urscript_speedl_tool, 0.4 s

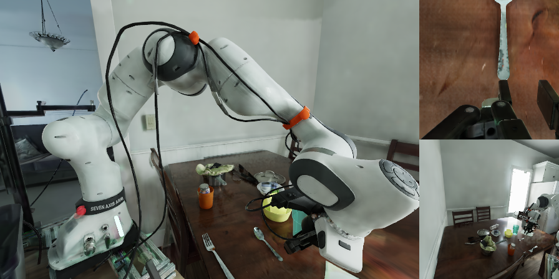R 227 415 410, -20 85 48, 91 -1 41, 28. Camera 485, -1 21 98, 100 3 0

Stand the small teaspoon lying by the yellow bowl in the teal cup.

speedl(in_tool([-0.017, -0.004, 0.024, -0.01, 0.06, 0.00]), a=5)
rq_move(176)
